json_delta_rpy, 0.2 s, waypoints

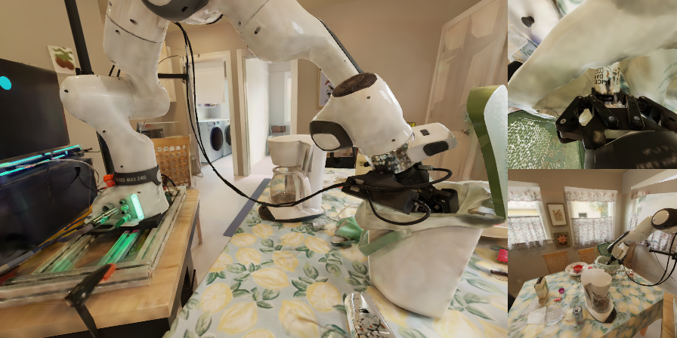R 689 -283 170, 60 0 -80, -18 97 -13, 56. Camera 268 -629 407, 12 96 -27, 99 -14 -4

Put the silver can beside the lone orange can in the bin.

{"arm": {"position": {"x": 1.4, "y": -1.0, "z": -0.2}, "rotation": {"roll": -1.1, "pitch": -0.3, "yaw": -0.2}, "grip": 0.64}}
